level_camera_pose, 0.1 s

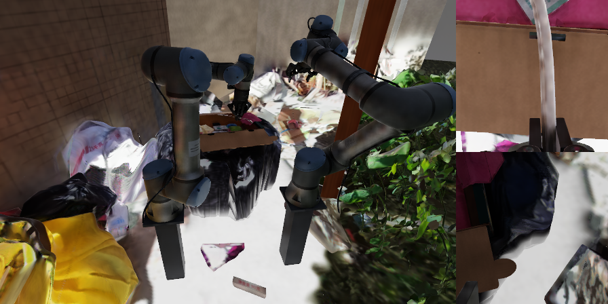R 347 331 1229, -8 87 49, 99 2 12, 88. L 51 519 1209, -11 99 10, 91 6 42, 10. Camera 1192, 0 52 86, 100 0 0
R587583557492587549599502512088 L513630552489599510591506542010

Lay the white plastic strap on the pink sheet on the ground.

L514632533487598511580504560000
